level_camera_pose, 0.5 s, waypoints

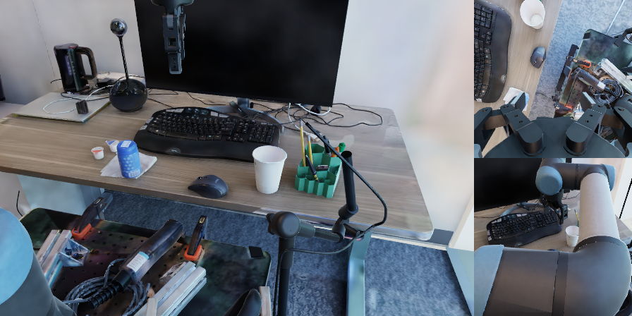R -117 193 668, -1 100 0, 7 0 -100, 85. Camera 561, 0 53 85, 100 0 0
R471548417499600500507500400085

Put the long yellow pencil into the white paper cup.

R510563445499600500440499420085
